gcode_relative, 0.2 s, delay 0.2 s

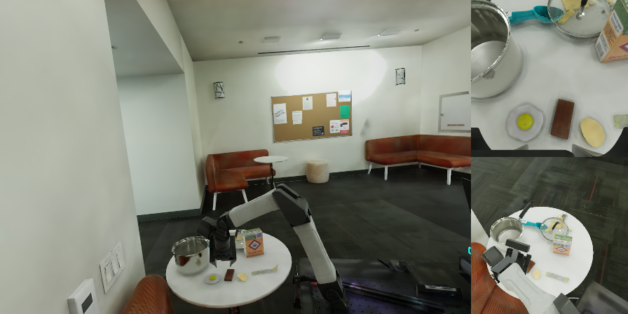R 413 -137 85, 22 -61 -76, -96 -27 -6, 54. Camera 138 696 646, 21 -97 -14, -98 -20 -9

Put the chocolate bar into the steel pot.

G91 G1 X-0.3 Y-0.7 Z-4.5 A0.2 B0.2 C-0.6 S55.0
